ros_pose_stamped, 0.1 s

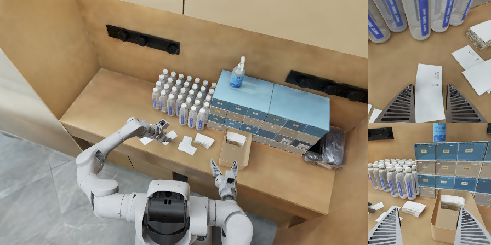R 338 -255 202, 93 1 -36, 0 -100 -3, 119. L 567 74 20, 35 -35 -87, -70 -72 1, 66. Camera -166 -39 1351, 54 1 -84, 6 -100 3
right_pose: {position: {x: 0.3381, y: -0.2545, z: 0.2016}, orientation: {x: -0.825, y: 0.009, z: -0.565, w: 0.011}}
right_gripper: {position: 0.1190}
left_pose: {position: {x: 0.5672, y: 0.0737, z: 0.0199}, orientation: {x: 0.895, y: -0.363, z: 0.239, w: 0.100}}
left_gripper: {position: 0.0664}

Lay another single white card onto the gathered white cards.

left_pose: {position: {x: 0.5677, y: 0.0716, z: 0.0217}, orientation: {x: 0.894, y: -0.365, z: 0.239, w: 0.101}}
left_gripper: {position: 0.0680}
